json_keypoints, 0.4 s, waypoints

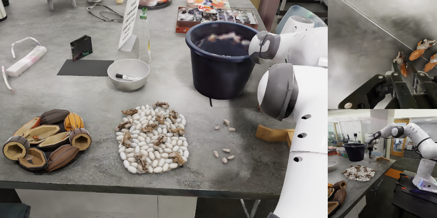R 755 -209 13, 8 5 -100, -53 85 0, 19. Camera -124 199 717, 76 -1 -65, 0 -100 1
{"arm": {"points": [745.8, -214.9, 133.0, 765.2, -225.6, 13.4, 744.5, -192.7, 13.4]}}

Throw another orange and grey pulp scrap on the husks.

{"arm": {"points": [745.4, -213.5, 132.0, 764.4, -223.9, 12.3, 743.8, -190.8, 12.5]}}
